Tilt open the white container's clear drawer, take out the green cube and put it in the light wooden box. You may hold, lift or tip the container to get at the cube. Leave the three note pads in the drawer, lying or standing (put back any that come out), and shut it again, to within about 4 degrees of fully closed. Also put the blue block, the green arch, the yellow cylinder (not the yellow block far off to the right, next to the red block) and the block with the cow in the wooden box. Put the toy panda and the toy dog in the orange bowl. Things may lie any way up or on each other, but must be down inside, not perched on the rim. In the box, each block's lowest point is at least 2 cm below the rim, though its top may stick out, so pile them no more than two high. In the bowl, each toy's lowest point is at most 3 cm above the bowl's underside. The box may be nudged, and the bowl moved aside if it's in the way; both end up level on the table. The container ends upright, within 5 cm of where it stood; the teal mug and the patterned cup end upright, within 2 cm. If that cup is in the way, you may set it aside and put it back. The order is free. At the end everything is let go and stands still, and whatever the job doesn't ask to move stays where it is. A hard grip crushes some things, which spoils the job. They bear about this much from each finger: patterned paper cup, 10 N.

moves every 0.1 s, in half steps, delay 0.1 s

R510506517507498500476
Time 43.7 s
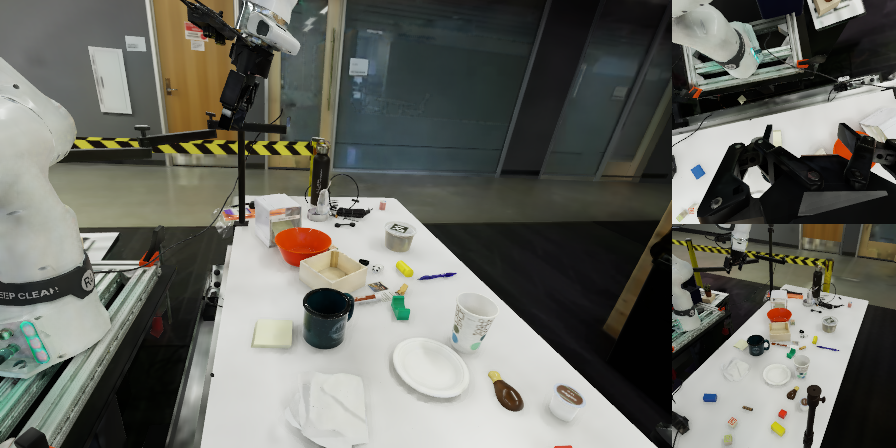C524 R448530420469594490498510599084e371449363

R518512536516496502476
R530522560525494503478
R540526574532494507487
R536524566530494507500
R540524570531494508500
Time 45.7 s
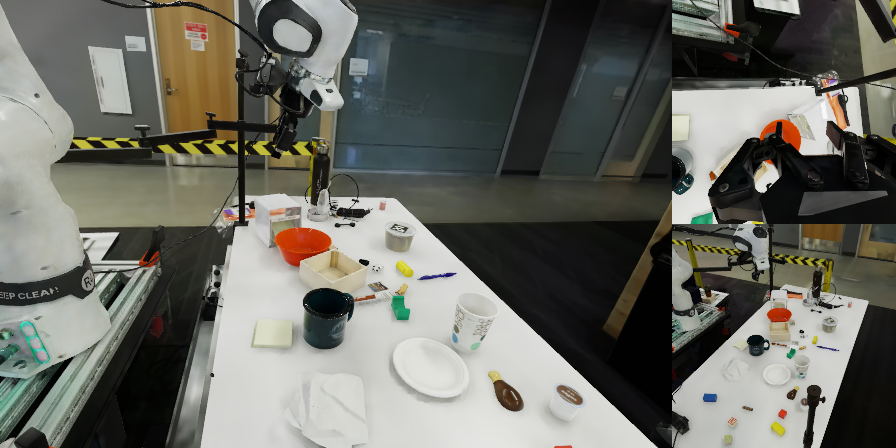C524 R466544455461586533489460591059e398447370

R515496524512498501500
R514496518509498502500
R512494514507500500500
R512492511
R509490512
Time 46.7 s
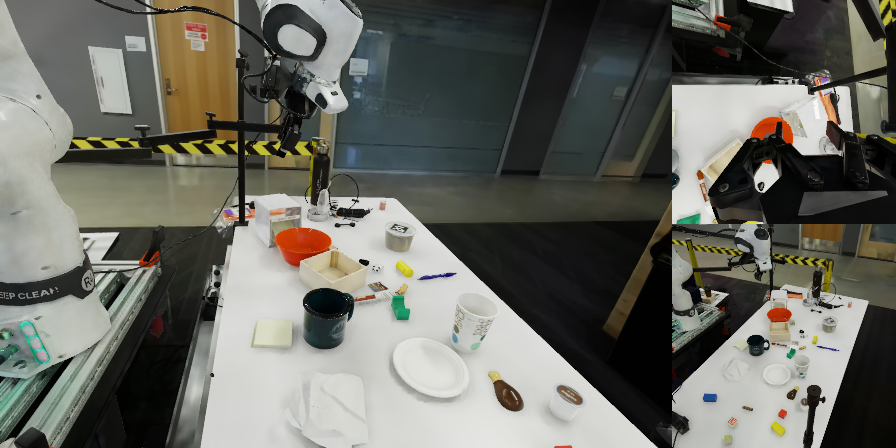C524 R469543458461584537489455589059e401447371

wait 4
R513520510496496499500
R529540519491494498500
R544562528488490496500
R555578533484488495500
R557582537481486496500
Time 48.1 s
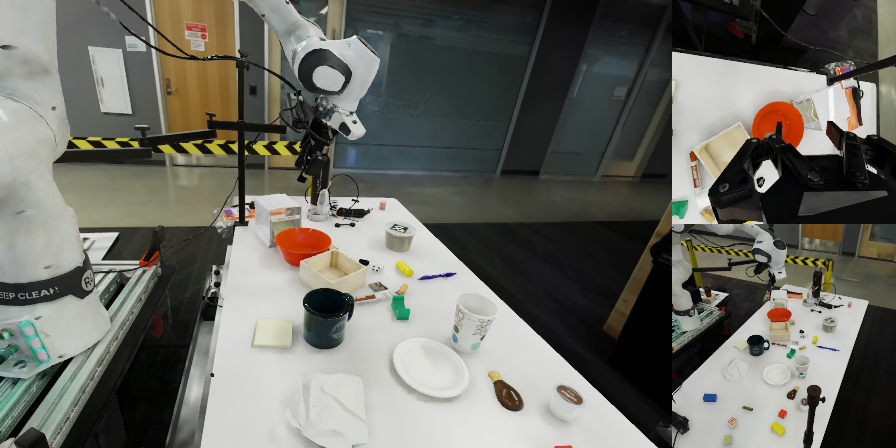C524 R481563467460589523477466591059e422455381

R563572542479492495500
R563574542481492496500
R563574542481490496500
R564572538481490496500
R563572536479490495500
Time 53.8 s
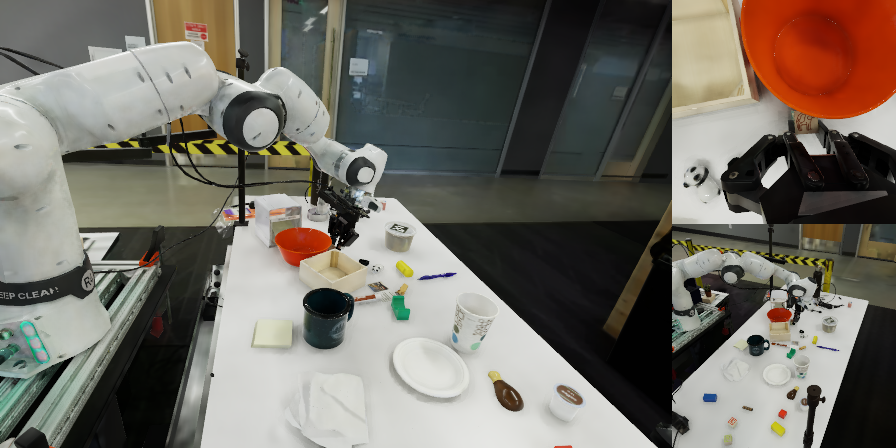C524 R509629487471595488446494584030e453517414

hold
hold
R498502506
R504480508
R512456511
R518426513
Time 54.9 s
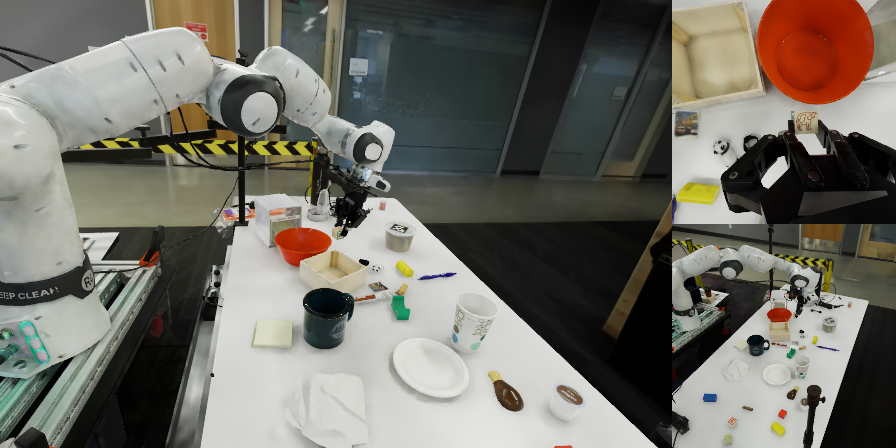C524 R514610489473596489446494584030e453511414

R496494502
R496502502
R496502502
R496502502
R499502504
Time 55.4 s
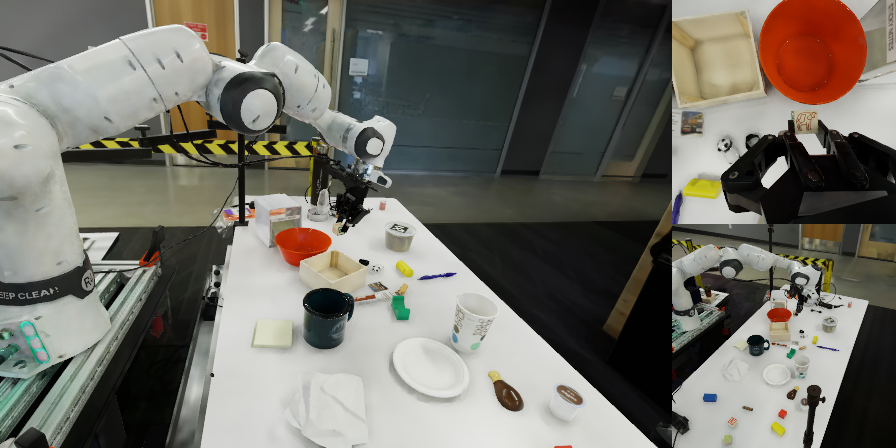C524 R514609488472595488446494584030e452510413

R502504507
R504504505
R504504505
R502504504
hold
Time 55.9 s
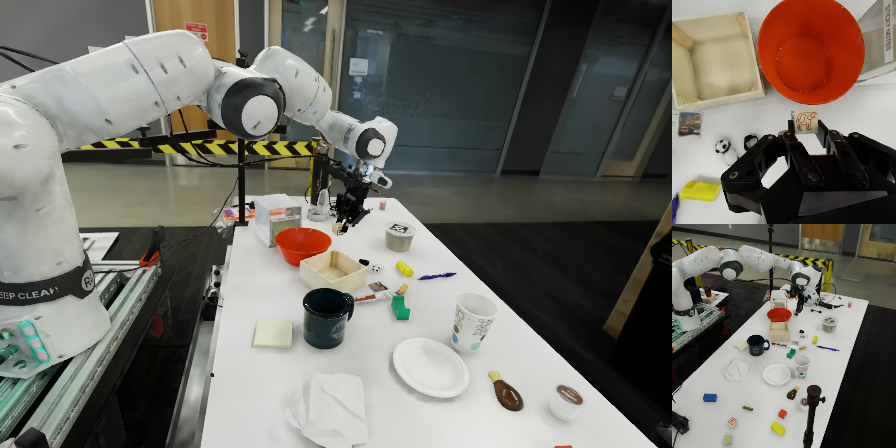C524 R514610489470595489446493584030e453512414

hold
hold
hold
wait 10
R492482474500498497490
R486466452501496496490
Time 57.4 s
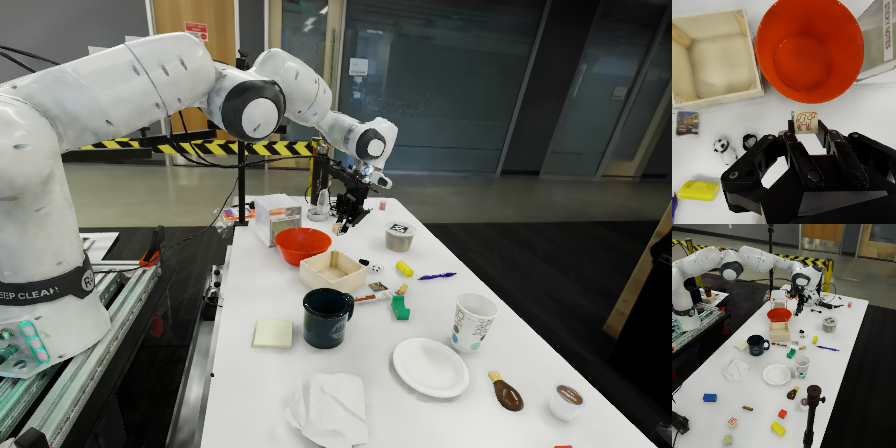C524 R514610489470595489446493584030e453511413

R479454427503496492490
R473444408504494491490
R464442394504494491490
R464456414505494494490
R457470411505494494490
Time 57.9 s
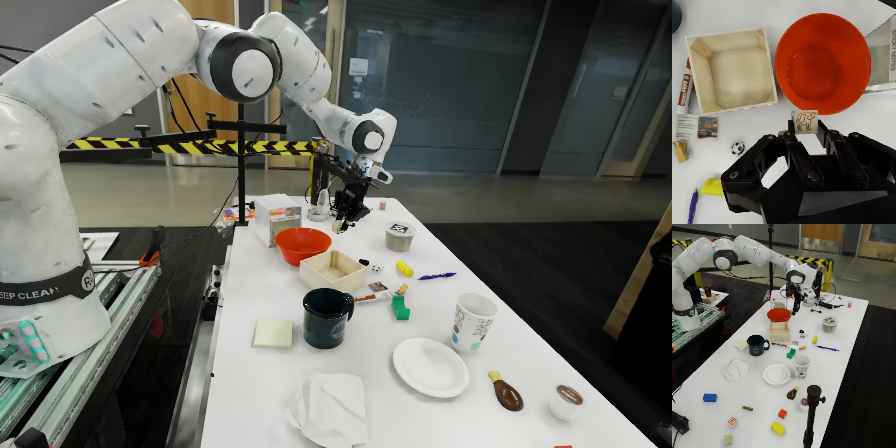C524 R512602478474596490443493582030e451493406

R455482409506492492490
R453488403507492490490
R462490424507494490490
R461496421507494490490
R462504420510492490490
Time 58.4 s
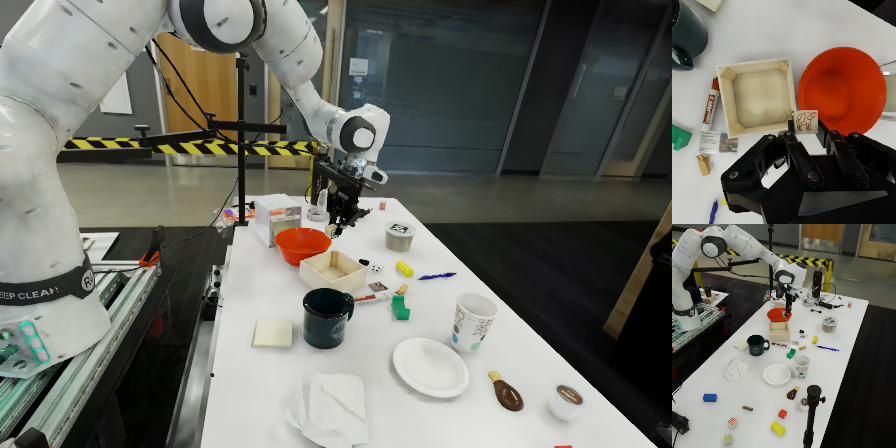C524 R507601464477597491440493580030e446478397

R461512411510492490490
R468508429509494492490
R469520435507494490490
R471532441508494489490
R474538448507494490490
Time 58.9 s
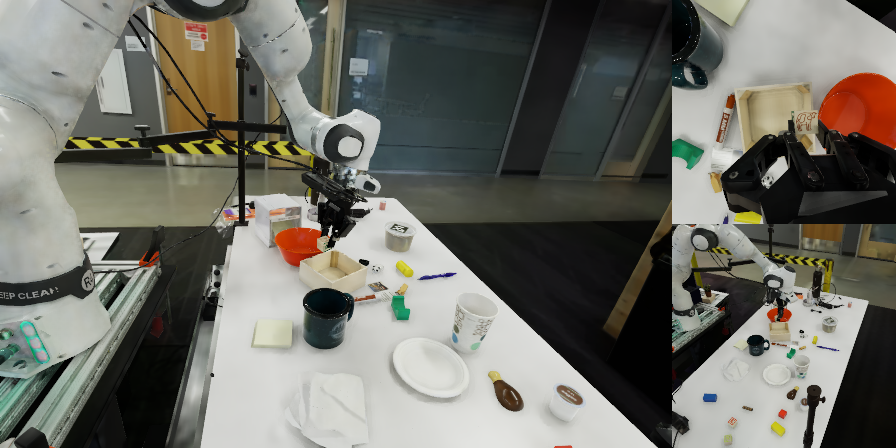C524 R502606451481598494437493578030e443471391

R481554459506494492490
R491566471505496494490
R500572483503496492490
R508580493503496492490
R513574500502496494490
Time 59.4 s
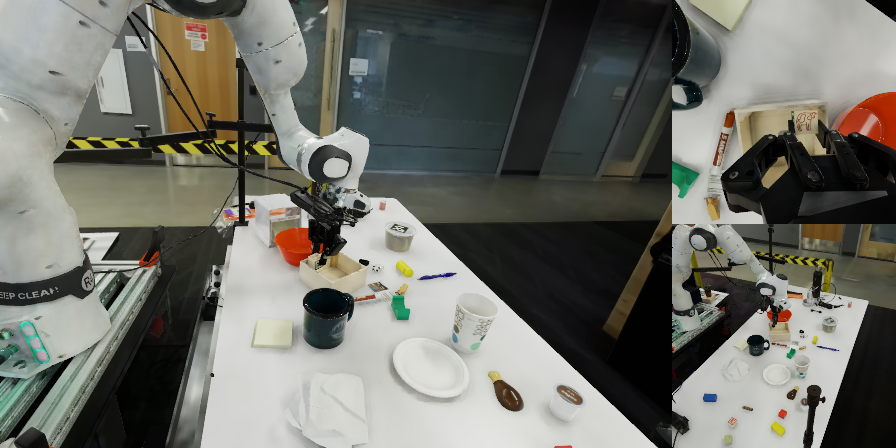C524 R498617445482598495436492577030e444472390

R515564504502496494490
R516542505502496494490
R520524507502496494490
R521512508502496494490
R521506508502496494490
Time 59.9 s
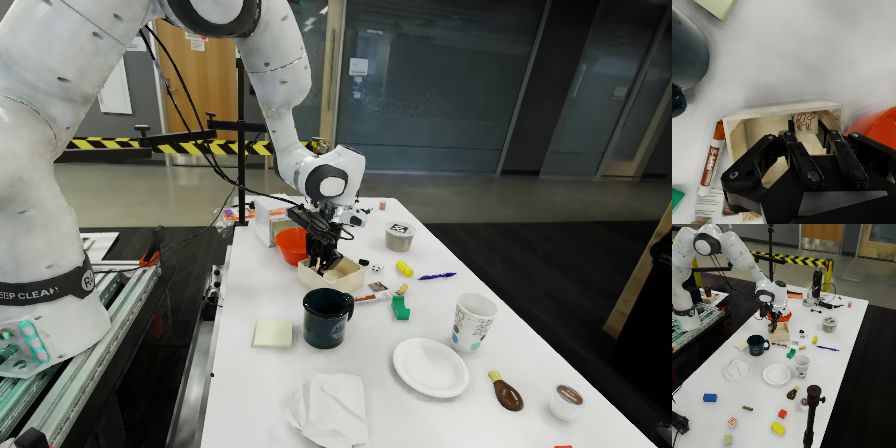C524 R497625444482598496436492577030e447476392

R521504508502496494514
R520506507502498494513
R515506506501498496513
R509506504500498497508
R506506502
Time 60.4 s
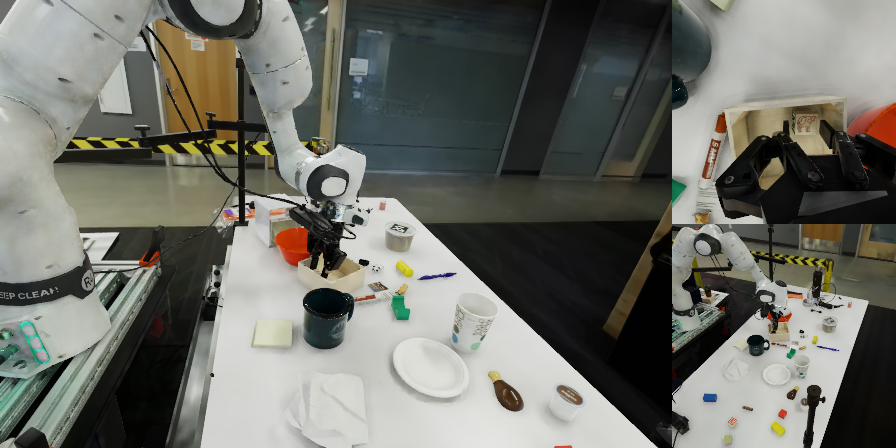C524 R499625445484599496435493576042e447476392

R503504502
hold
hold
hold
hold
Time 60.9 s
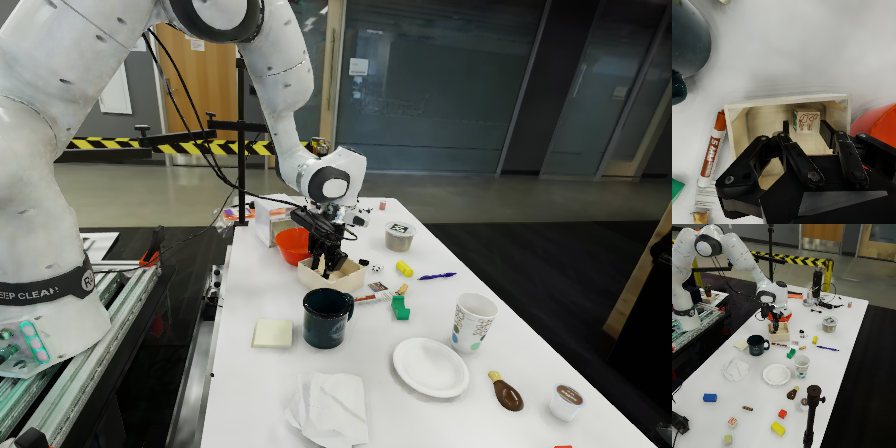C524 R500626445485599496435493575043e447476391

hold
R498468499
R498440499
R499404474500502500516
R497376448500504500516
R492384420500504500513
R487404400500504503505
R478426392
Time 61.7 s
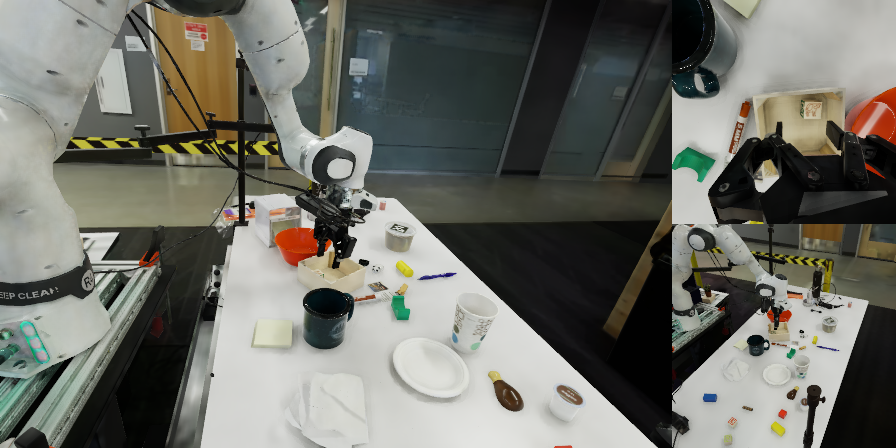C524 R505611439489599496436496577058e442469387

R472452417
R472464420502500504500
R475468419
R481468409
R483472425
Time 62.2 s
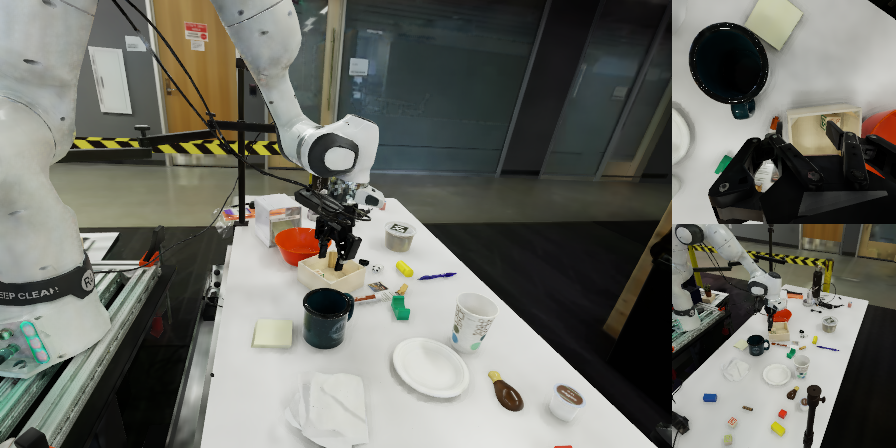C524 R506605423488599495436497577058e437462380

R484474421504500501500
R485478419506502499500
R488478409506502499500
R486480428506500499500
R489482424506500499500
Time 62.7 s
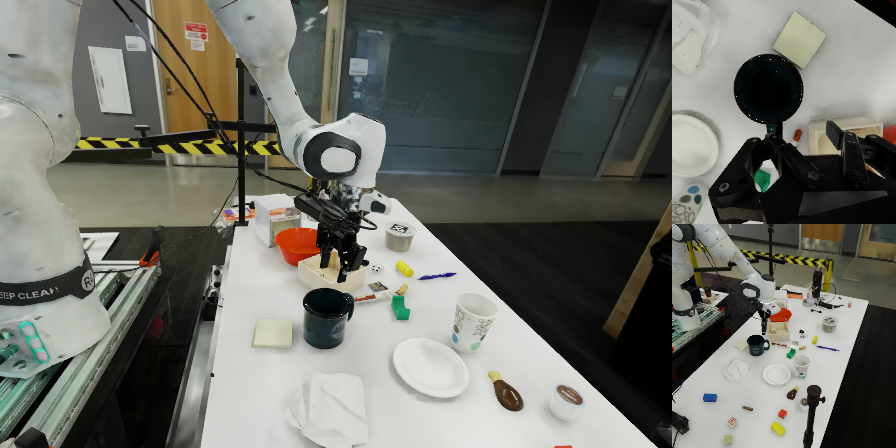C524 R507604408489599495437497578058e435459375

R488486422507500498500
R490488413507502498500
R488488429506502499500
R489486427506502499500
R490486426507500498500
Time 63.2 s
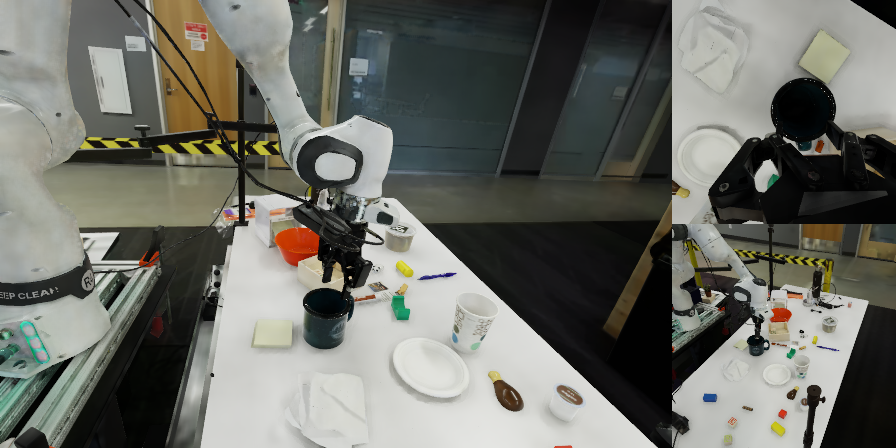C524 R509603394490599495438497579058e433458371

R493486415507500498500
R490488433505500496500
R491488428505500496500
R492488427505500496500
R493488415505500496500
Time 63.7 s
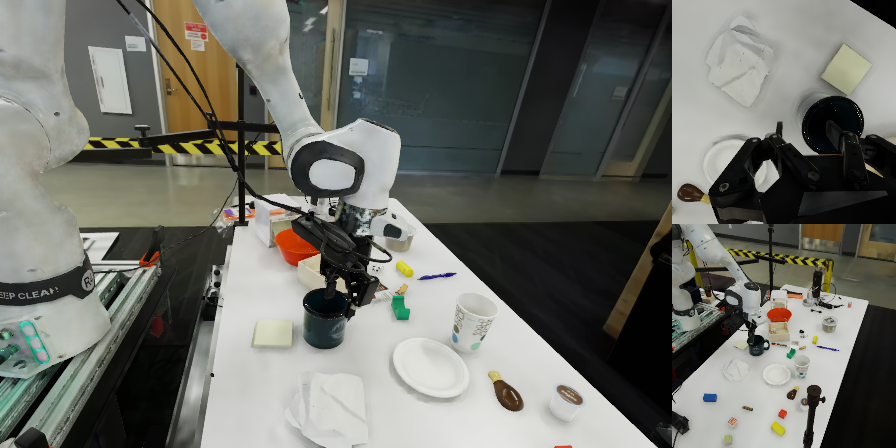C524 R510603379491600496439498579058e432457366

R490488433507500498500
R492488430507500498500
R494490428507502498500
R495490419505502496500
R493492435
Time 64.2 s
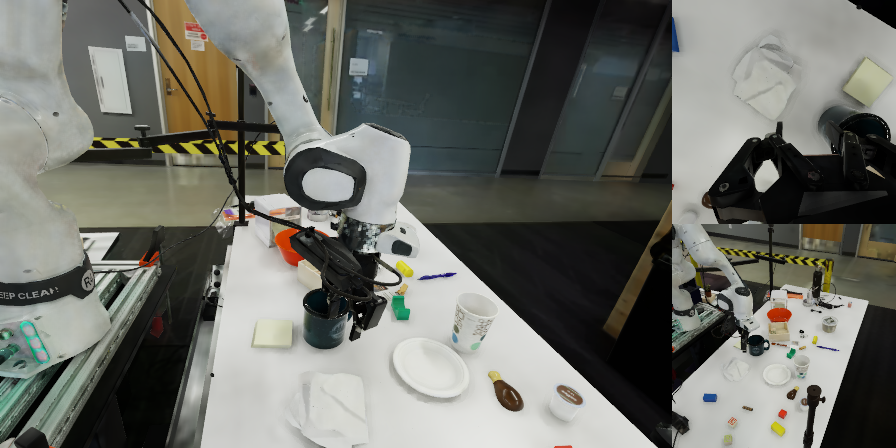C524 R512603364493600496440498580058e432457362

R494494434505500496500
R497496430505500496500
R498500419505500496500
R496500438507500498500
R499504434507500498500
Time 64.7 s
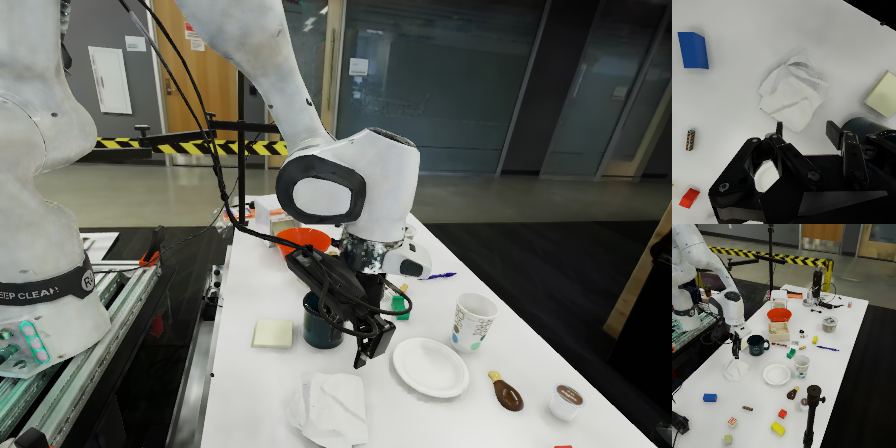C524 R513603349494600496441499581058e432457358

R504508431507500498500
R510512420505502496500
R510512436505502496500
R513514432505502496500
R514516431505500496500
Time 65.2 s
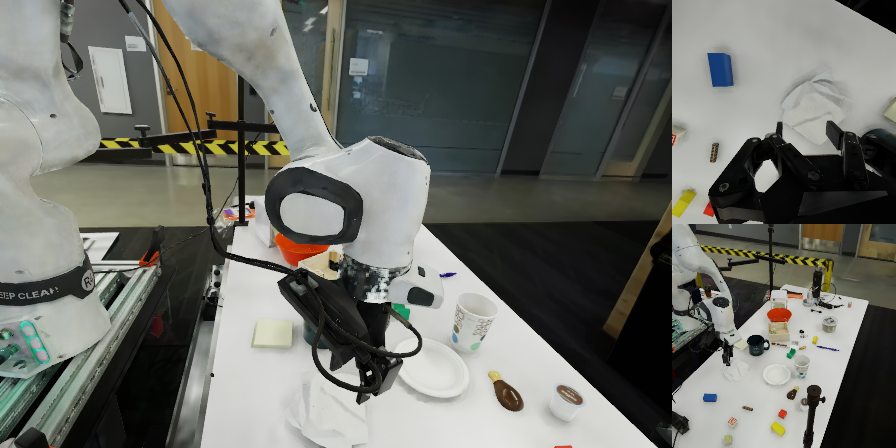C524 R513604336495600497442500581058e433458355

R515516419505500496500
R513514435507500498500
R514514431507500498500
R516516428505500496500
R516516418505500496500
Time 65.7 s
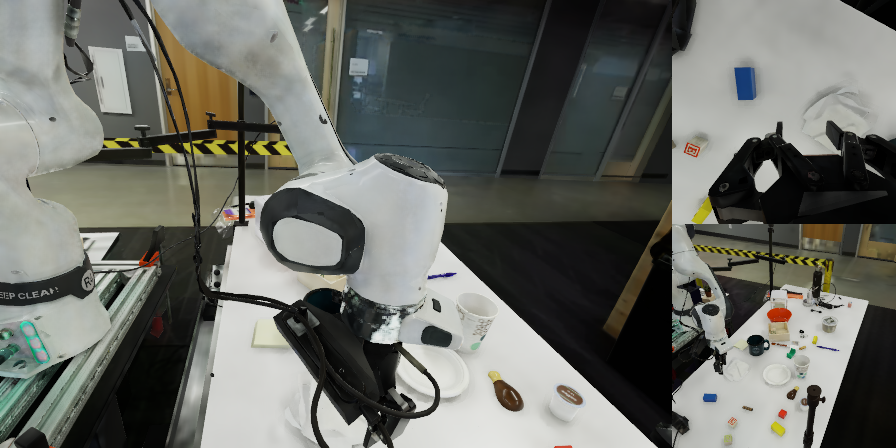C524 R515605321497600497442500582058e436460350

R513514435505500496500
R513516435505502496500
R515516439505502496500
R516514442505500496500
R515514446507500498500
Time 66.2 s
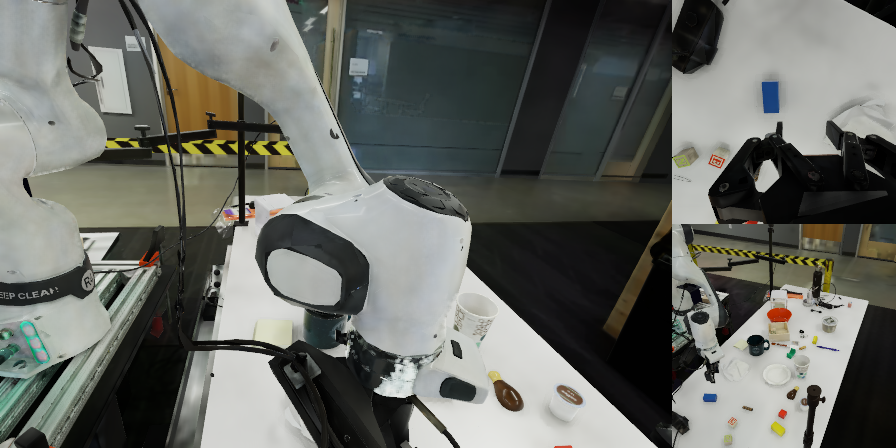C524 R517607307498600497443501582058e439463345

R512512457507500498500
R509510464507500498500
R507508473507500498500
R505506479507500498500
R505506484507500498500
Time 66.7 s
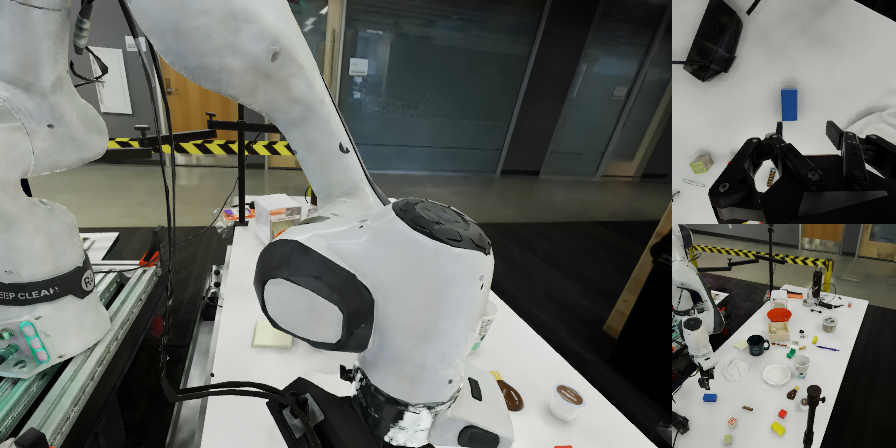C524 R518609300499600497444502583058e441466341

R504504485507500498500
R505504486506500499500
R504504485506500499500
R504504491507498500500
R502504494507498500500
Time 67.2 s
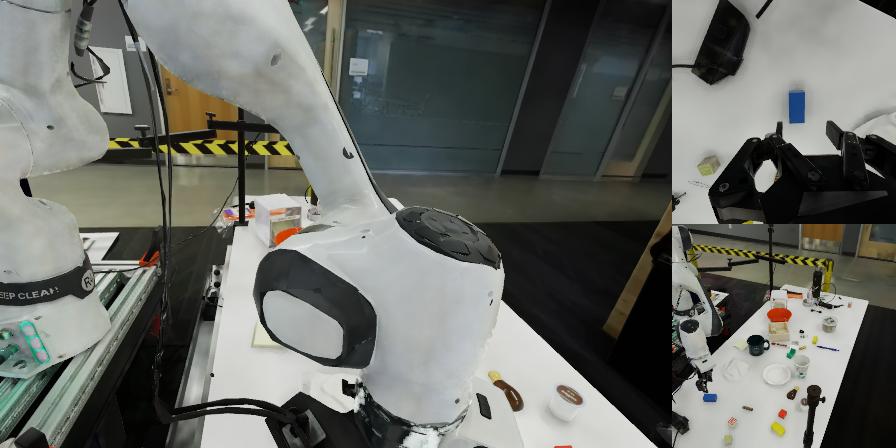C524 R519609297500600497444502583058e441467340

R498504499507498500500
R498502503507500500500
R496502505507500500500
R498500506507500500500
R499500504507500500500
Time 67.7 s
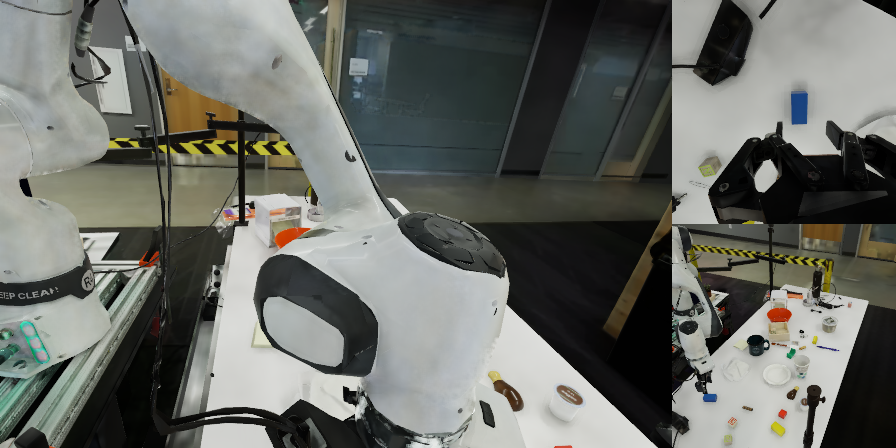C524 R519610296500600498444502583058e442467339

hold
hold
hold
hold
hold
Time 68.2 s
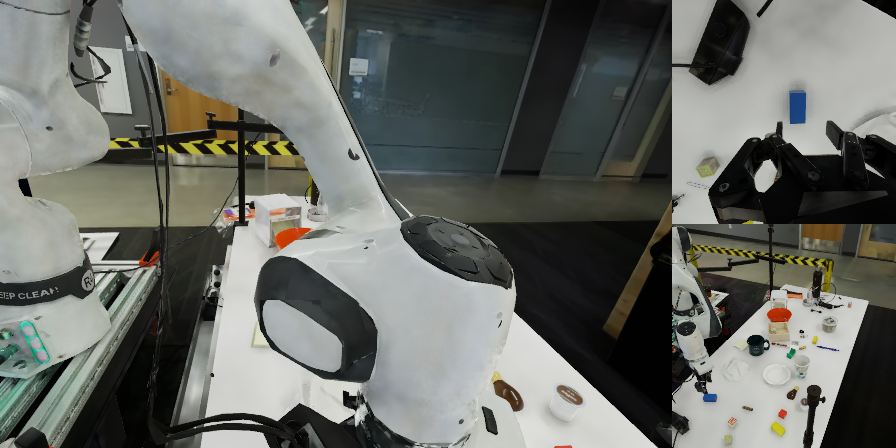C524 R519610296500600500444500583058e442468339

hold
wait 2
R495522496498496499500
R493546492498494499500
R492568491498492499500
R496580489498492499500
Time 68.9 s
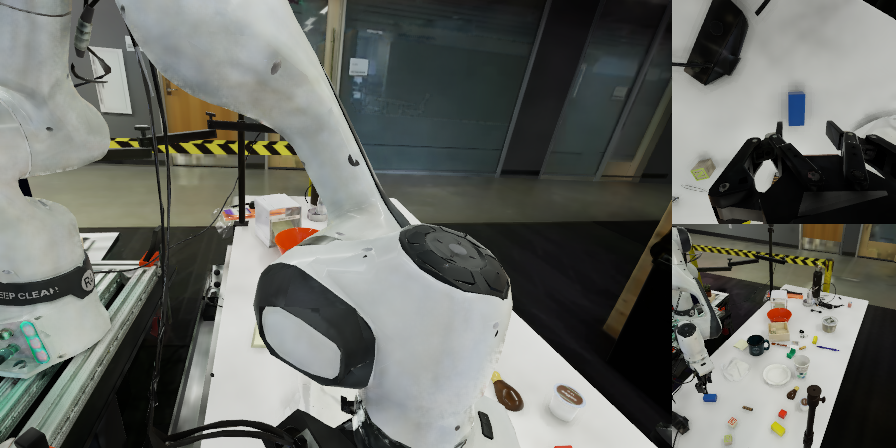C524 R518613296499600501442499582058e443470337

R502580491497494498500
R508574493
R512560494
R512548494
R512528494
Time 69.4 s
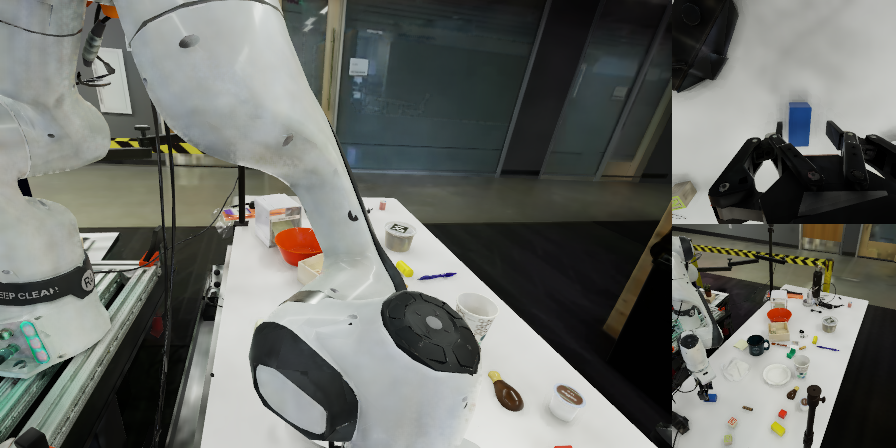C524 R517626296498600501441498580058e448476335

R510512493
R510502493
R508498493
R506498495498500496460
R505500496498500496460
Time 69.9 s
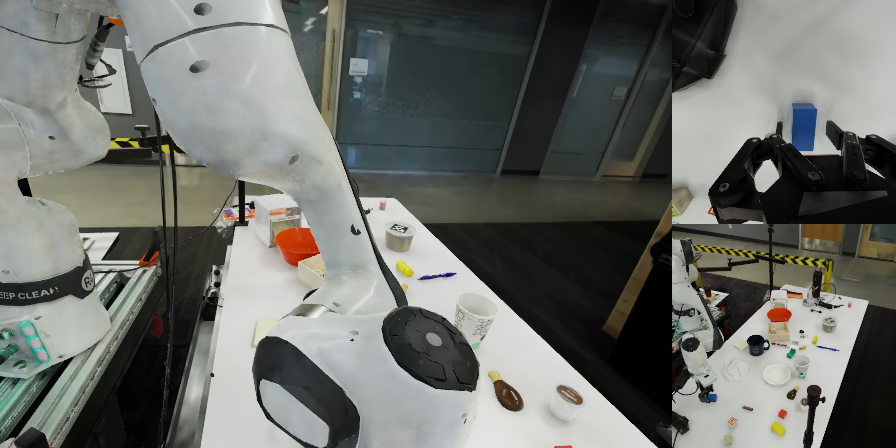C524 R518628296498600501441498580057e450478334

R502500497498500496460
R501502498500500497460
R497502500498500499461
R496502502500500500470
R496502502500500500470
